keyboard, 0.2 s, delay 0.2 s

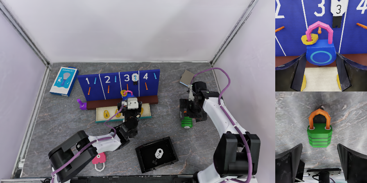R 287 811 264, 1 99 12, 100 0 -7, 80. L -37 751 347, -9 3 100, 100 3 9, 62. Camera 877, 1 88 47, 100 -1 0

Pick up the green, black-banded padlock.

R> f8 s1 x1 L> a2 f5 w10 x41
